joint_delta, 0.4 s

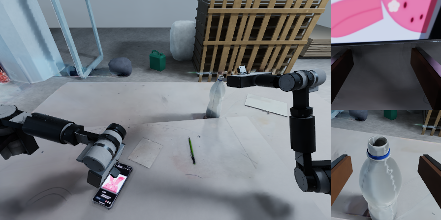R joints 151 -78 -100 -89 24 82 2, 806 -311 262, 88 22 -42, 24 -97 0, 56. L joints 4 85 7 -109 -87 106 5, 441 246 22, 4 37 -93, -95 31 8, 50. Torso joints 495. Base. Head 0 39. Camera 128 0 621, 77 0 -63, 0 -100 0

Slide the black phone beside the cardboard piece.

R500500500500500500500499 L513522480518494503483501 E500499
